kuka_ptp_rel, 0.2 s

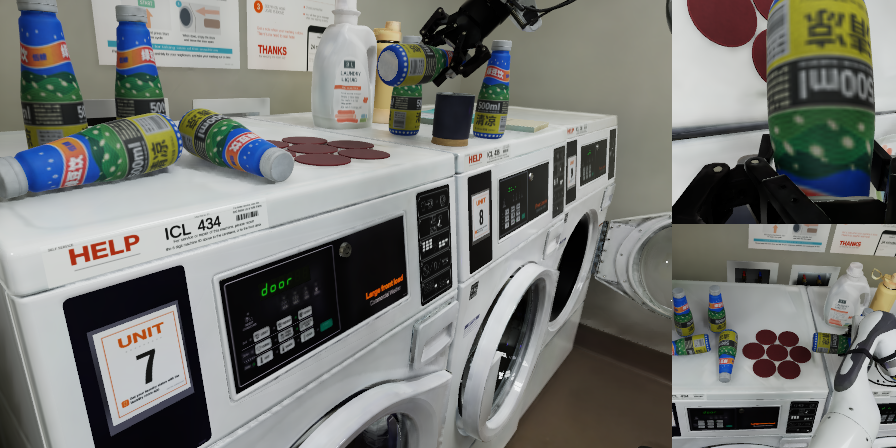R joints -35 30 -9 -55 44 95 47, 668 -361 142, 54 37 -76, 84 -14 53, 62. Camera 202 432 145, 61 -72 -33, -75 -66 5

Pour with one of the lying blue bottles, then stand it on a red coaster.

PTP_REL {A1 -0.14, A2 0.21, A3 0.00, A4 0.41, A5 0.05, A6 -0.52, A7 -0.03}
GRIP(21.9)
